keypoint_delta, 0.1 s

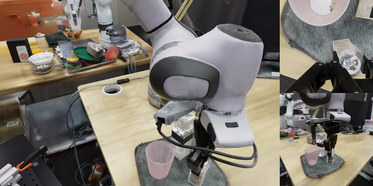R 152 441 308, -1 100 1, 66 0 75, 37. Camera 511, 0 57 82, 100 0 0

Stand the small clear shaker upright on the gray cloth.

R501505499525500527477500471
